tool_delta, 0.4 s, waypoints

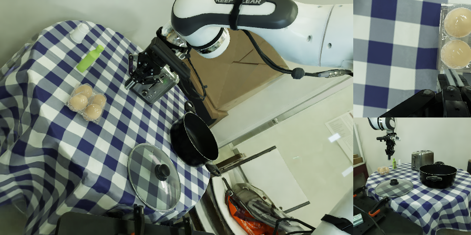R 172 366 579, -1 97 -24, -100 -2 -5, 0. Camera 508, 48 45 75, 68 -73 0

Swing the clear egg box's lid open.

R469550525499512510499
